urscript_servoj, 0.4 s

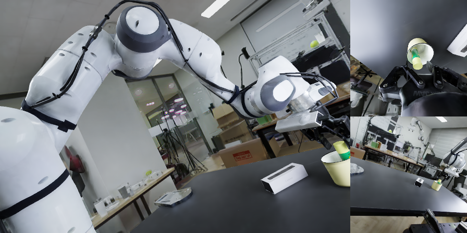R joints -21 53 -5 -91 9 160 -5, 684 -318 114, 25 -12 -96, 42 91 0, 60. Camera -64 -460 381, 72 70 6, 65 -63 -44
servoj([-0.3581, 0.9177, -0.0802, -1.5941, 0.1486, 2.7964, -0.0934])
rq_move(75)

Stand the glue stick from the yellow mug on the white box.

servoj([-0.3591, 0.9179, -0.0793, -1.5935, 0.1486, 2.7964, -0.0902])
rq_move(207)
